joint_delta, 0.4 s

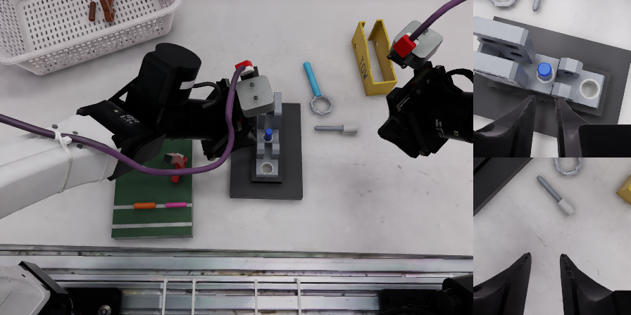R joints 11 61 48 -37 -24 -25, 257 -200 151, 51 49 -71, 70 -71 1, 26. L joints -37 90 46 6 33 22, 268 1 89, 20 -83 -52, -97 -24 1, 19. Camera -3 17 690, 36 1 -93, 1 -100 -1

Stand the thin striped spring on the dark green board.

R500500500500500500499 L479529524516482484499
